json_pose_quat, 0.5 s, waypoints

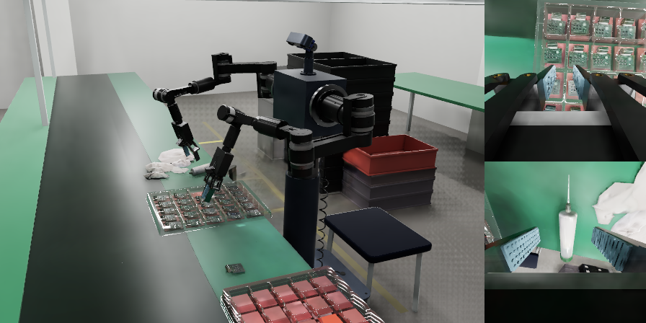R 406 -408 104, -32 -12 -94, 33 -94 0, 78. L 470 57 97, 42 2 -91, 5 -100 0, 29. Camera 914 1670 859, -33 -88 -34, -94 35 0
{"right": {"position": [0.406, -0.408, 0.104], "rotation": [0.031, 0.971, 0.165, -0.171], "gripper": 0.078}, "left": {"position": [0.470, 0.057, 0.097], "rotation": [0.004, -0.976, -0.023, -0.217], "gripper": 0.029}}

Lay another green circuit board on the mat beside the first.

{"right": {"position": [0.406, -0.410, 0.104], "rotation": [0.031, 0.972, 0.158, -0.171], "gripper": 0.080}, "left": {"position": [0.465, 0.023, 0.071], "rotation": [-0.003, -0.977, 0.002, -0.214], "gripper": 0.030}}
